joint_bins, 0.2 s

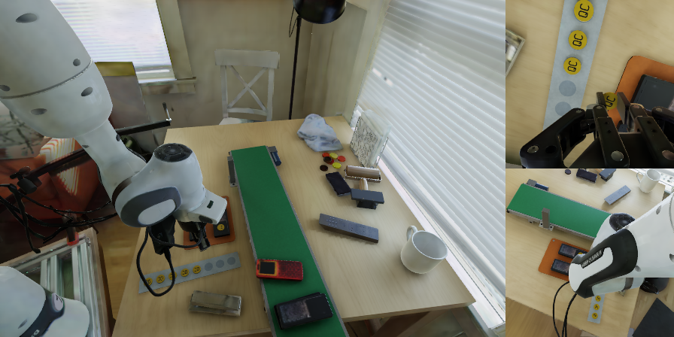R joints 8 12 -1 -161 0 173 11, 363 44 41, 0 0 -100, 5 100 0, 21. Camera 303 -359 679, 38 63 -68, 85 -53 -2

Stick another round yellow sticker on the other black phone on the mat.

140 131 128 134 130 125 152 29
